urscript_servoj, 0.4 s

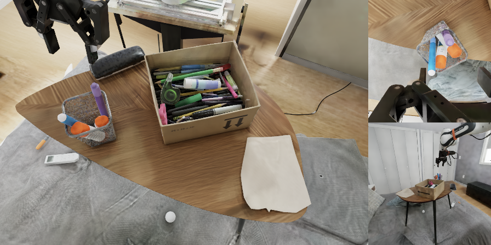R joints -4 19 11 -85 -9 117 9, 718 53 236, 28 -4 -96, -1 100 -5, 70. Camera 941 319 552, -42 -12 -90, -28 96 0
servoj([-0.0654, 0.3283, 0.1924, -1.4853, -0.1550, 2.0460, 0.1598])
rq_move(53)

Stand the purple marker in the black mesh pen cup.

servoj([-0.0668, 0.3482, 0.1975, -1.4516, -0.1392, 2.0074, 0.1464])
rq_move(52)
